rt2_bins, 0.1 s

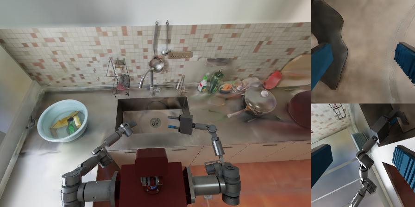R 457 -143 345, 31 93 -21, -44 -5 -89, 74. L 564 179 71, 40 -6 -92, 38 -90 22, 74. Camera -97 -2 1413, 56 -3 -83, -5 -100 1

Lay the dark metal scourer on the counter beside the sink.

0 128 128 128 128 128 128 1 128 129 128 128 127 131 3
